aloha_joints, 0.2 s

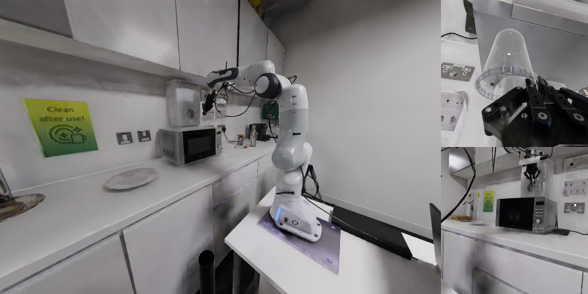R joints -7 7 -2 -83 13 119 -25, 709 -63 374, 49 11 -86, -22 97 0, 11. Camera -139 627 353, 67 -70 -24, -72 -69 0
[-0.115, 0.126, -0.037, -1.456, 0.225, 2.077, -0.441, 0.12]

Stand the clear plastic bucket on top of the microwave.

[-0.121, 0.137, -0.029, -1.444, 0.225, 2.067, -0.440, 0.00]
